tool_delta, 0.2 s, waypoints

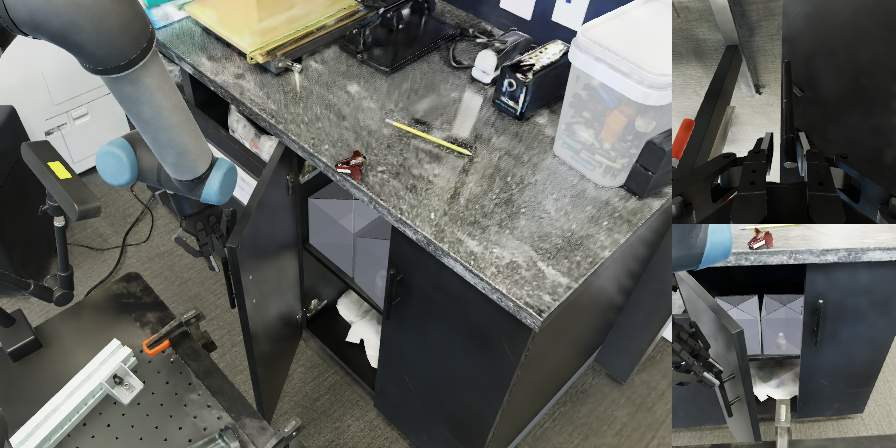R -223 936 768, 34 82 -47, 81 0 59, 22. Camera 1179, 0 74 68, 100 0 0

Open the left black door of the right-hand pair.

R510494489504500505499
